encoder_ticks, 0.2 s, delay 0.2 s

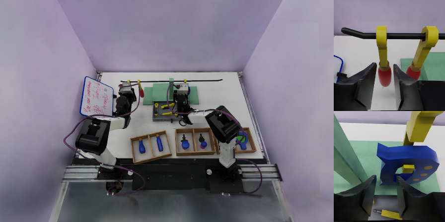R joints 36 113 59 40 35 8, 472 -72 110, 98 1 -20, 1 -100 -1, 34. L joints -13 96 38 58 -13 0, 465 239 175, 100 0 1, 0 -100 0, 30. Camera -165 7 950, 52 1 -86, 0 -100 -1
2459,3337,2717,2509,2448,2141,34,1904,3135,2480,2708,1902,2045,30

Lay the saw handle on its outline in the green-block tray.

2459,3336,2718,2507,2445,2144,0,1907,2971,2323,2705,1903,2013,30
